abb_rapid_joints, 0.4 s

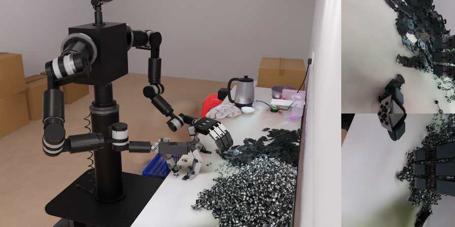R joints 104 -34 -124 -98 -42 24 78, 500 -328 116, 5 -13 -99, -96 28 -8, 48, tips -109 -62 133, -112 -116 134, -89 -137 135, -65 -155 128. L joints -88 -87 -97 56 -141 -46 -6, 521 115 30, 26 10 -96, 96 -1 26, 99, tips -104 53 139, -148 159 133, -123 180 133, -97 200 125. Camera 932 -1682 907, -32 88 -34, 94 34 0
T_ROB_R: MoveAbsJ [104.5,-34.1,-123.6,-98.5,-41.9,24.1,77.6], vmax, fine, tool0;
T_ROB_R: g_MoveTo 48.4;
T_ROB_R: Set_thumb [-109.0,-62.0,133.4];
T_ROB_R: Set_index [-112.3,-116.2,134.1];
T_ROB_R: Set_middle [-89.0,-136.6,134.8];
T_ROB_R: Set_ring [-65.5,-155.4,127.6];
T_ROB_L: MoveAbsJ [-88.1,-87.0,-97.3,55.8,-141.0,-46.0,-6.4], vmax, fine, tool0;
T_ROB_L: g_MoveTo 98.9;
T_ROB_L: Set_thumb [-104.3,53.0,139.4];
T_ROB_L: Set_index [-147.7,159.3,133.1];
T_ROB_L: Set_middle [-122.5,180.5,133.4];
T_ROB_L: Set_ring [-97.1,199.6,125.3];

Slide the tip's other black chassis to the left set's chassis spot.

T_ROB_R: MoveAbsJ [104.3,-34.5,-123.6,-98.5,-42.6,24.3,77.7], vmax, fine, tool0;
T_ROB_R: g_MoveTo 47.7;
T_ROB_R: Set_thumb [-108.9,-62.0,133.3];
T_ROB_R: Set_middle [-89.2,-137.0,134.9];
T_ROB_R: Set_ring [-66.0,-156.1,127.7];
T_ROB_L: MoveAbsJ [-94.4,-90.1,-94.0,47.0,-139.1,-46.0,-4.4], vmax, fine, tool0;
T_ROB_L: g_MoveTo 98.4;
T_ROB_L: Set_thumb [-102.9,52.6,139.7];
T_ROB_L: Set_index [-147.6,159.2,133.2];
T_ROB_L: Set_middle [-122.4,180.4,133.4];
T_ROB_L: Set_ring [-96.6,199.0,125.5];
